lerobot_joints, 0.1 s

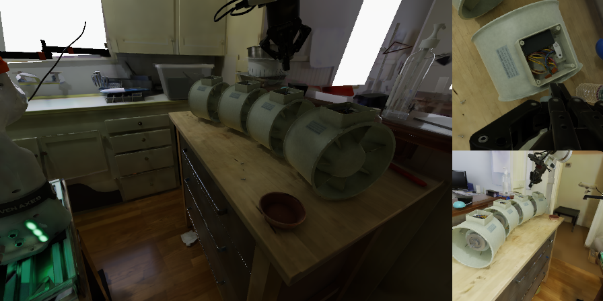R joints -19 7 -9 -95 20 125 92, 649 -274 305, 47 6 -88, 70 -63 33, 5. Camera 141 -597 321, 60 66 -45, 75 -66 3
{"j1.pos": -18.5, "j2.pos": 7.4, "j3.pos": -9.3, "j4.pos": -95.0, "j5.pos": 19.6, "j6.pos": 125.0, "j7.pos": 92.0, "grip.pos": 6}

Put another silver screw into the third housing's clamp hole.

{"j1.pos": -20.8, "j2.pos": 13.6, "j3.pos": -9.0, "j4.pos": -88.5, "j5.pos": 29.5, "j6.pos": 122.8, "j7.pos": 94.3, "grip.pos": 0}
